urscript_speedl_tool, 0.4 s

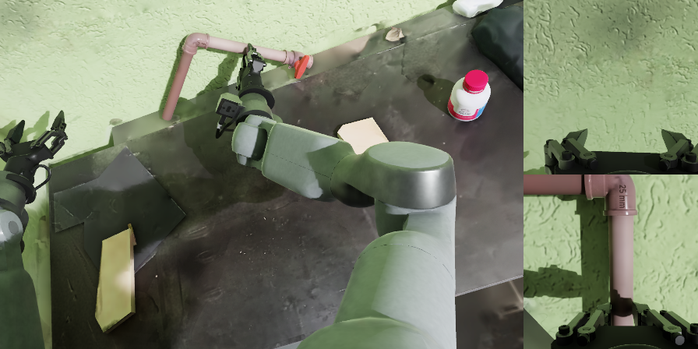R -206 748 666, -15 26 96, 56 -77 29, 26. L -596 600 445, -11 25 96, 99 0 12, 89. Camera 854, -20 89 41, 97 22 0

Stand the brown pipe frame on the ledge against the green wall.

speedl(in_tool([0.005, 0.006, 0.005, -0.02, 0.01, 0.00]), a=5) # right
rq_move(255) # right
speedl(in_tool([0.000, 0.000, 0.000, 0.00, 0.00, 0.00]), a=5) # left
rq_move(0) # left
